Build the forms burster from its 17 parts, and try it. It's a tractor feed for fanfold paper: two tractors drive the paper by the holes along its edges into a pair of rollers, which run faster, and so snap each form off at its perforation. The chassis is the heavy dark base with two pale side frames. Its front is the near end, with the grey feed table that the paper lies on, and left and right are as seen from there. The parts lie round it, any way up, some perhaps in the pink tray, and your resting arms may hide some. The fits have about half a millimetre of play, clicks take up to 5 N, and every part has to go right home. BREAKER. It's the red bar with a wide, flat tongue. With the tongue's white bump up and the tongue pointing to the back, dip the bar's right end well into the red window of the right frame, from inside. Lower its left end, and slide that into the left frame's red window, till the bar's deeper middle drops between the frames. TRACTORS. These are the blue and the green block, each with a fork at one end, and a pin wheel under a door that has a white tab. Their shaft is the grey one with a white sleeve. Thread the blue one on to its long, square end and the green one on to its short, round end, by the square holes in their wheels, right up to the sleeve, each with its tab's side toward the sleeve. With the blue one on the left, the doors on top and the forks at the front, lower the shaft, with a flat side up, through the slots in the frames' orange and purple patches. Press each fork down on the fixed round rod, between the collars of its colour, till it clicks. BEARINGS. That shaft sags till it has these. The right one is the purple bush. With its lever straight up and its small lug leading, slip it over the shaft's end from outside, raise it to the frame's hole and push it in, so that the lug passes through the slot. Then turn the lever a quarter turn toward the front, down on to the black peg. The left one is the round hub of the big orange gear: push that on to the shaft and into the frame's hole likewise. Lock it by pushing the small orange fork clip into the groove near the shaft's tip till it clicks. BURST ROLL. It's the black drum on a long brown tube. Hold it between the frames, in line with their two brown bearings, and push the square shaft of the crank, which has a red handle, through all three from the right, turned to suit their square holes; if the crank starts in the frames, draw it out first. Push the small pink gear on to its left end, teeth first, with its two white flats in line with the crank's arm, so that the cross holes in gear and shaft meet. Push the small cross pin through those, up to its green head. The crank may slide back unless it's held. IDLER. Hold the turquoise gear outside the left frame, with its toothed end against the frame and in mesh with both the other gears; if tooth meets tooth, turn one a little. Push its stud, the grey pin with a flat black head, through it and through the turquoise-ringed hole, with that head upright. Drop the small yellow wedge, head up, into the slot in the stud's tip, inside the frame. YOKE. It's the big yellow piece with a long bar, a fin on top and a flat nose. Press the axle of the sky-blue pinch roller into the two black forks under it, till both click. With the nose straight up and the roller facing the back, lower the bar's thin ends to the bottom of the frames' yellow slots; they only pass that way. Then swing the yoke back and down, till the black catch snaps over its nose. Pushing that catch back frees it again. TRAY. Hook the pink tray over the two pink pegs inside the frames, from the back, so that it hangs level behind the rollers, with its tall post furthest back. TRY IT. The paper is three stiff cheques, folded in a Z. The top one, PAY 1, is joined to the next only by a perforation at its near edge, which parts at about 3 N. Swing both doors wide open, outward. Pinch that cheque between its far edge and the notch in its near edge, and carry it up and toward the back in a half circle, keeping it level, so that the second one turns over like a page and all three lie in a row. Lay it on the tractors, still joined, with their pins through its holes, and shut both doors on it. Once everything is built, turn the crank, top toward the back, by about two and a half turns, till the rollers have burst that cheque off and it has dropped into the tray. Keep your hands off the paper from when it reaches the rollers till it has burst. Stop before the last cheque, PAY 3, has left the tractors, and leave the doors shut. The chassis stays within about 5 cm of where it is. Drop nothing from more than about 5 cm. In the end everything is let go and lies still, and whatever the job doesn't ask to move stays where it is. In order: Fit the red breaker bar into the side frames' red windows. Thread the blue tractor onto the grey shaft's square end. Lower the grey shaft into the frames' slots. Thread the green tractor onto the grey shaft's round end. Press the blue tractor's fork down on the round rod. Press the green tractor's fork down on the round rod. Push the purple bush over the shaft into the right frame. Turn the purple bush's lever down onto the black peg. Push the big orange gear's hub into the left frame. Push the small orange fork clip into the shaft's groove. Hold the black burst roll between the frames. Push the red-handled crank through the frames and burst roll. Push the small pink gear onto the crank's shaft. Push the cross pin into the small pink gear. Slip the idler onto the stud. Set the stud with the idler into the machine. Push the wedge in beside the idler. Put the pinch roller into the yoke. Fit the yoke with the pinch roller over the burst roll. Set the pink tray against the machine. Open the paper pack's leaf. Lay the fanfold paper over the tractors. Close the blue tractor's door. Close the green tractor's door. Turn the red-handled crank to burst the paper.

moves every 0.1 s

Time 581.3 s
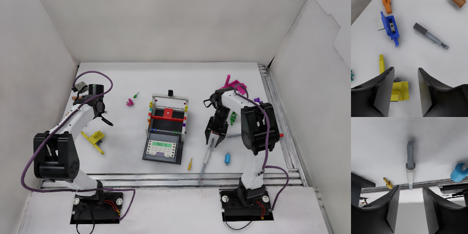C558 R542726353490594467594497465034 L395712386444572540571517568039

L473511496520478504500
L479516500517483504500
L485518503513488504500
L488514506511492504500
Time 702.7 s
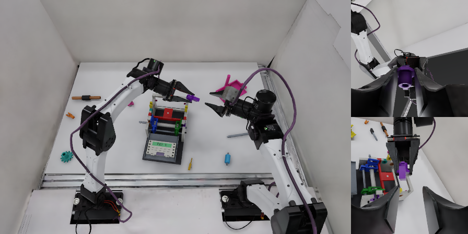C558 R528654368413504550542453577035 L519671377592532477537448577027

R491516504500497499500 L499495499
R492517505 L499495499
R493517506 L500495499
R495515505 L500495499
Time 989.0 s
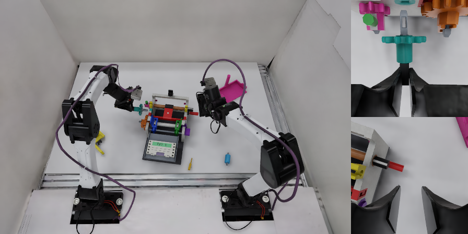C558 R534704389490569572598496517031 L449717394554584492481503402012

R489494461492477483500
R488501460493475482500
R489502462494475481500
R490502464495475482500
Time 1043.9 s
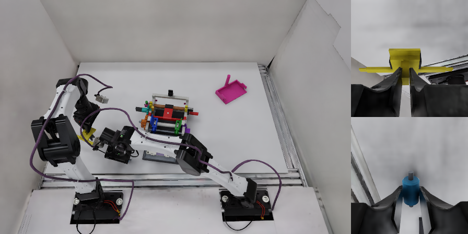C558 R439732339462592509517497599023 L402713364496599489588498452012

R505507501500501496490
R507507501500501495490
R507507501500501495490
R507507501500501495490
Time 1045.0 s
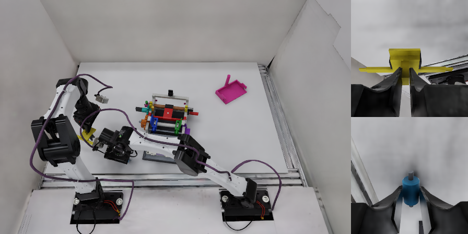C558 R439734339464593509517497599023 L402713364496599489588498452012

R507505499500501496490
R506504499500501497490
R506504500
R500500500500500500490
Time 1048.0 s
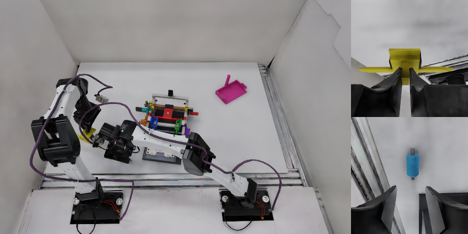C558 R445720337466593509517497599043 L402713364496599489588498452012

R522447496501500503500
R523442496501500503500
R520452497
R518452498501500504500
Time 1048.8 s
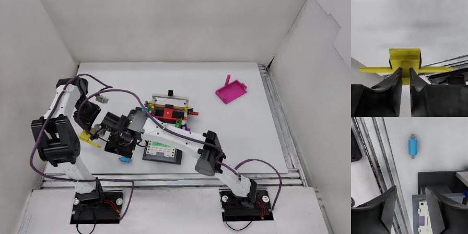C558 R450698335459591511517496598043 L402713364496599489588498452012

R511448518503502513500 L512499497500498500490
R512450524503503513500 L515499496
R513455534503505514500 L522498494500496500490
R512461539502505514500 L527496492501495500490
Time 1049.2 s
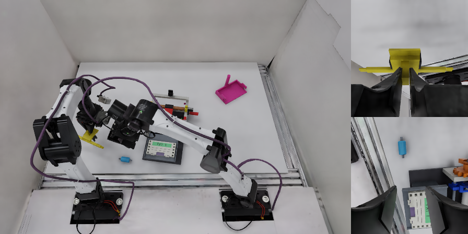C558 R453688343452586516523494597043 L405714363496599487588497453012

R511468542502505514500 L530495490501494500490
R508477532501503511500 L523493492502495500490
R509483531501503510500 L526490490504494500490
R509484531501503510500 L531489487504492499490
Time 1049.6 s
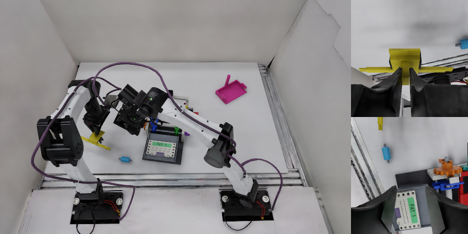C558 R456685355448583520530496595043 L413715361496599485590497456012

R512483535501503511500 L537490484504492499490
R511481532502503511500 L532490488504493499490
R510480528502502510500 L528492487503492499490
R508480520503500510500 L523494488502491498490
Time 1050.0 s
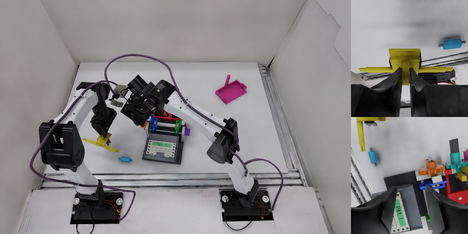C558 R460685366446581524536497593043 L421714357495599486592499460012

R506481516503500509500 L522494486502492498490
R507482515503500508500 L521493488503494498490
R506481514503500508500 L518493489503495498490
R506482512502499508500 L516493491503495498490
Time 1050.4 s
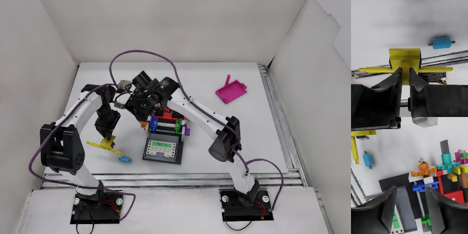C558 R462685370444579525538498592043 L426714354495599486593499464012

R506483510502499507500 L514494493503496498490
R506483509502499507500 L513494493502496498490
R505483508502499507500 L513494493503497497490
R505483507502499507500 L513494493503497497490
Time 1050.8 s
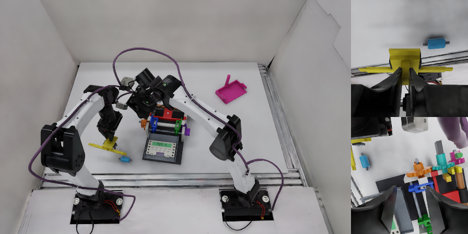C558 R463685373443578526540499592043 L429714353495599486594499467012

R504483505502499506500 L511494493503497497490
R503483503503499506500 L509494496503498497490
R502483501503498505500 L507494497502499498490
R502483500503498505500 L506495498502499498490
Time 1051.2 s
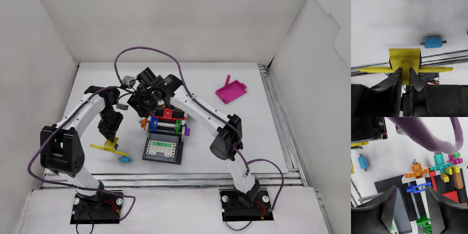C558 R464685375442578526540499592043 L430714352496599486595499468012

R502482500503498505500 L505495498502499498490
R502482500502498505500 L505495498502499498490
R502484500502499505500 L504495498502500498490
R502489500501499504500 L503496498
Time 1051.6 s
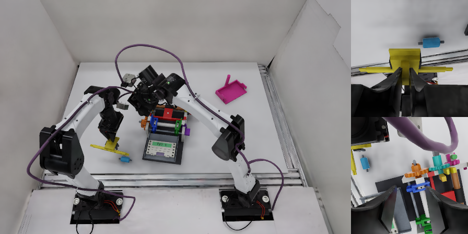C558 R464681374439575527539499592043 L431713352497599488595499468012

R500496500 L502498498
hold
R498505500
R499506500
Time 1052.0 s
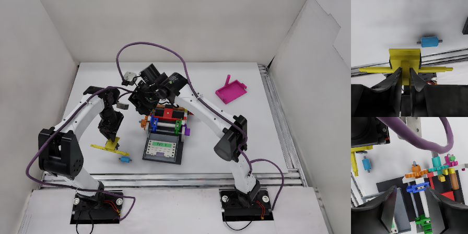C558 R464679374438573527539499592043 L431712352498599488595498468012

R499506501
R499506501
R499505501
R500505501
R499505501
R499505500
R500505501
R500504501
R500502500
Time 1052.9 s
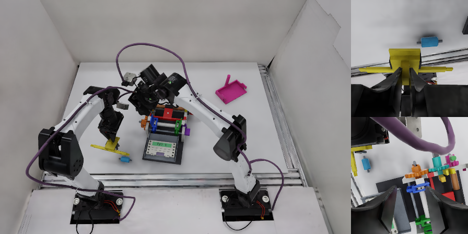C558 R464680374438574527539499592043 L431712352498599488595498468012

hold
hold
hold
R508500513501503501500 L509501492500498500490
R516500526501505502500 L519502485500495500490
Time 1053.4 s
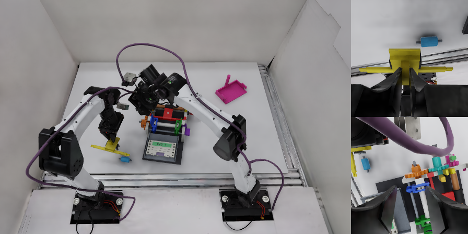C558 R465681376438574527539499592043 L432713350498599487595498468012

R523501538502507503500 L528502479500493500490
R519501532502505503500 L523497486502493499490
R518502529502504504500 L518499490504492499490
R516501526502503505500 L514504492504491499490
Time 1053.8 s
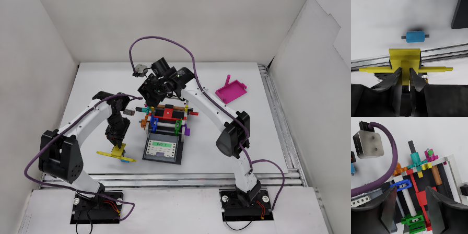C558 R473682387440573532547499588043 L439714344497599485596498471012

R520500530502503506500 L515509489503492499490
R518495526503503506500 L514506494504494499490
R520492528504504506500 L510502502505495498490
R520492525504503506500 L506498507506496498490
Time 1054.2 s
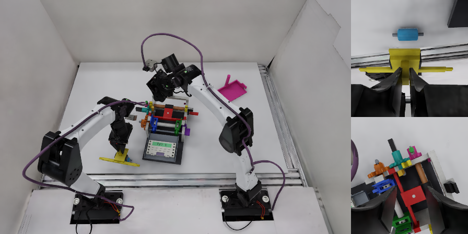C558 R480685396440571536552501585043 L442717340496599483597499475012

R523491528504503507500 L503497507505497498490
R520490523504503506500 L503497506505498498490
R523490523504503506500 L502497505504498498490
R523490522505503506500 L502497505504499498490
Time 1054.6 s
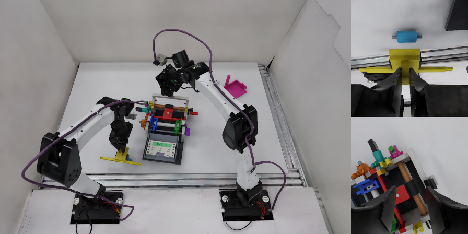C558 R488687405439569540557502582043 L442716341498599486597499477012

R527492524505503506500 L501498503
R522489520505502505500 L500500502
R525485520506503506500
R524485519506502506500
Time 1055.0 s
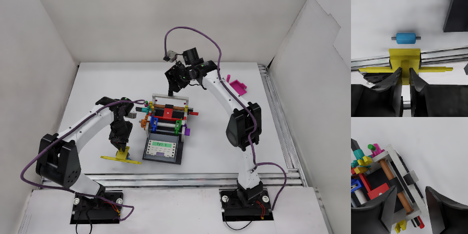C558 R497689412440567544561503579043 L443716342499599488597498477012

R529488521506503506500
R525486517506502505500
R527485517507503505500
R527485516507502505500
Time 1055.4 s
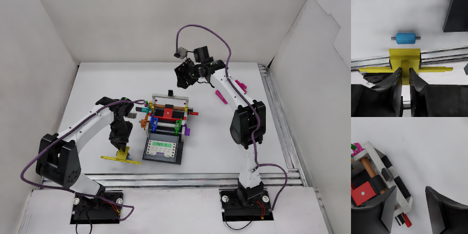C558 R506690419441565548565504576043 L443716342499599488597498477012

R531486518507503505500
R526483514507502505500
R528483514508503505500
R529485512508502505500
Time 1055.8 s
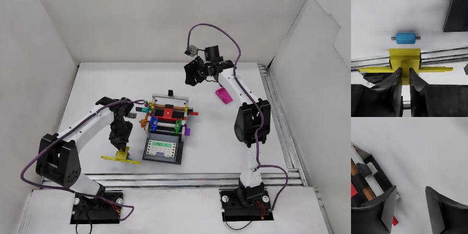C558 R516692425442562552569504572043 L443716342499599488597498477012

R533484514508503505500
R527479512508502504500
R529478512509502504500
R529481510509502504500
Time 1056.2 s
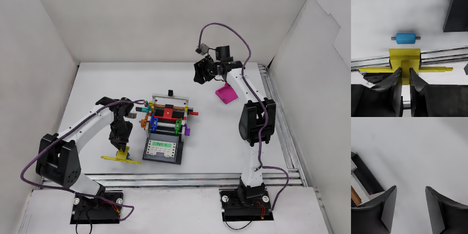C558 R527693430443559557573504568043 L443716342499599488597498477012

R534484510509503504500
R529483508508502504500
R531480508509502503500
R530479507510502503500
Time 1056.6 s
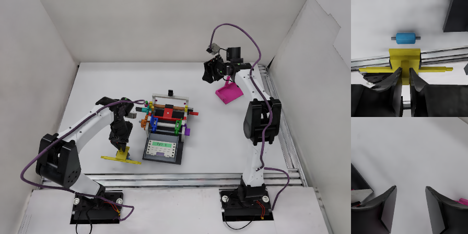C558 R537695433445557561576504564043 L443716342499599488597498477012

R535482507510502503500
R528483504508502503500
R531481505509502503500
R531482504510502503500
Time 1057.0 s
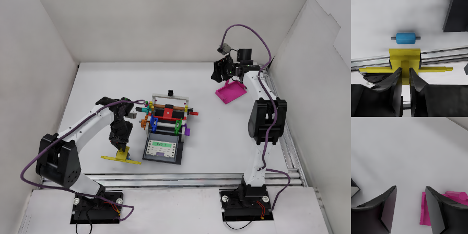C558 R550696436448554566580504560043 L443716342499599488597498477012

R536485503510502502500
R529483502509502502500
R530481502510502501500
R530482501510502501500
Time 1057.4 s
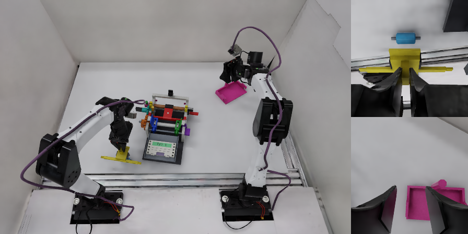C558 R561698437450551570583503556043 L443716342499599488597498477012

R535485499510502501500
R529484499509502501500
R529488499509502501500
R525493498510501501500
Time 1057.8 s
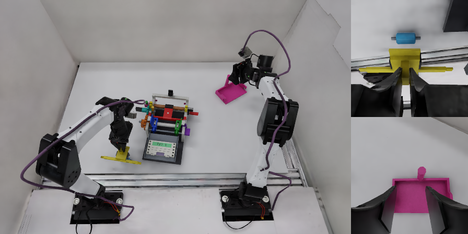C558 R573701437454548574585502552043 L443716342499599488597498477012

R524498497509501500500
R520495498508501500500
R508492505508500499500
R495493509508498499500
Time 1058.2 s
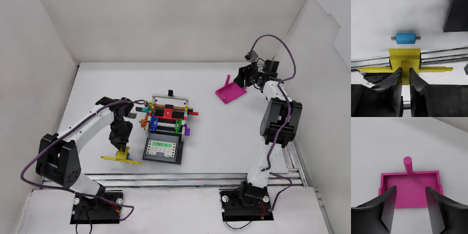C558 R580703437456545578587500549043 L443716342499599488597498477012

R488499510506497500500
R487505509504497500500
R488510507
R487511506
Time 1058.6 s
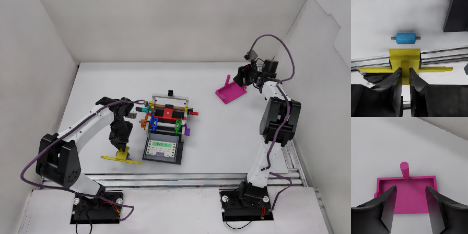C558 R579704440456543579587498549043 L443716342499599488597498477012

R487508506
R488505507
R489505507
R490503507
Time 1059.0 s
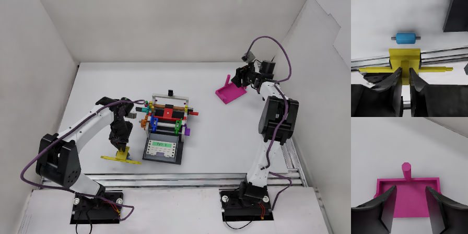C558 R578707441455543578586498551043 L443716342499599488597498477012

R492500506
R493497505
R494495505
R494494504
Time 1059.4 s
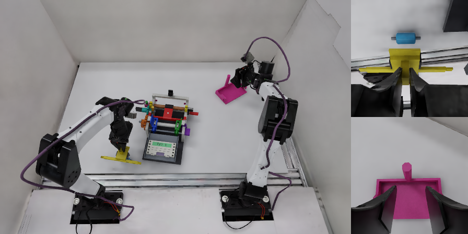C558 R577708441455543578586498551043 L443716342499599488597498477012

R494494504
R494495504
R494495504
R496496503
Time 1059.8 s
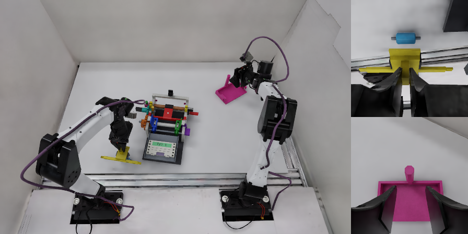C558 R576708442454542578586498552043 L443716342499599488597498477012

R499496502
R502497502
R503498501
R502498501
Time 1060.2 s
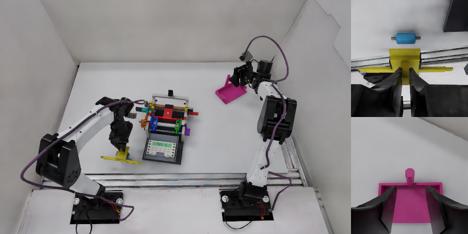C558 R575707442454542579586498551043 L443716342499599488597498477012

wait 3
L500503500
L500507500
L500511500
L501513502500499500490
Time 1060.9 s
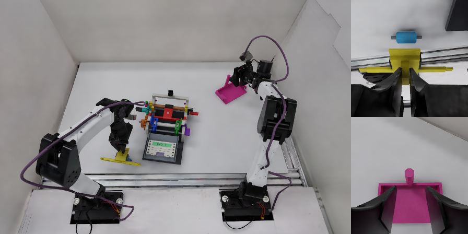C558 R575707442454542579586498551043 L442717341498599486597499477012

L502514505
L502514506
L502515506
L502515505
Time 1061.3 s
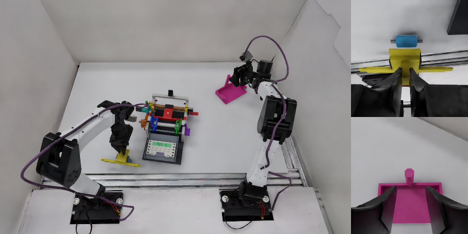C558 R575707442454542579586498551043 L442721340498599486597499477012

L502513506
L502512506
L502512506
L502512505
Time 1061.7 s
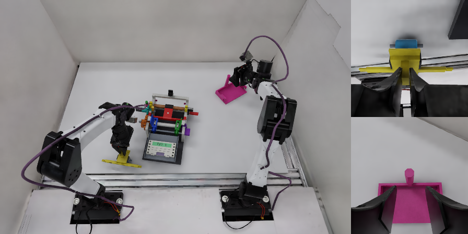C558 R575707442454542579586498551043 L442724341498599486597499477012

L502510505
L502507505
L502505505
L501504504
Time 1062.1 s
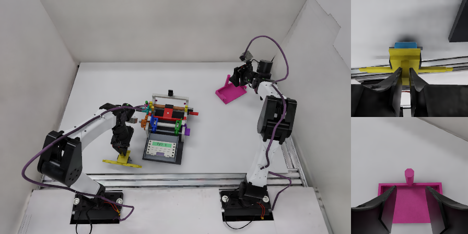C558 R575707442454542579586498551043 L442725341498599487597498477012

L501504504
L501504504
L501503503
L501502502
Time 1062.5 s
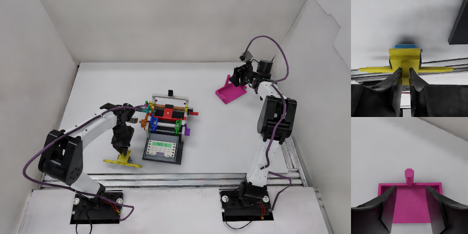C558 R575707442454542579586498551043 L443726342498599487597498477012

hold
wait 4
L500501500
L500502500
L499503500
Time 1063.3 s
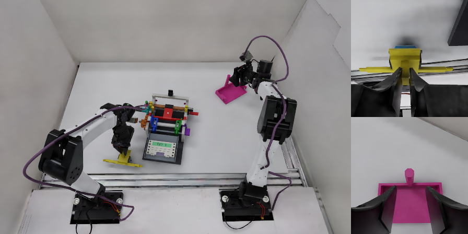C558 R575707442454542579586498551043 L443726342499599487597498477012

L499503500
L500503501499499500490
L500503502
L501503502
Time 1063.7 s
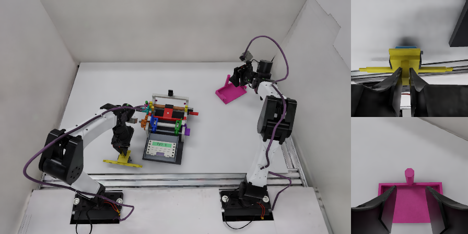C558 R575707442454542579586498551043 L442727342499599487597498478012

L501503502
L501503501
L501503502
L501502502
L501503501
L501503501
L501502502
L501504502
L501505503
L501506503501500500490
L501507504
L501508504
L500509504
L500511504
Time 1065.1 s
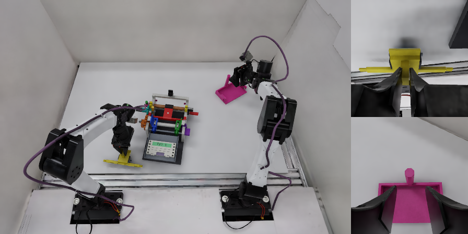C558 R575707442454542579586498551043 L442728342499599487598498478012

L500510504
L501507504
L501505505503500500490
L501507505
L501508506
L501509506503501500490
L501510506503500500490
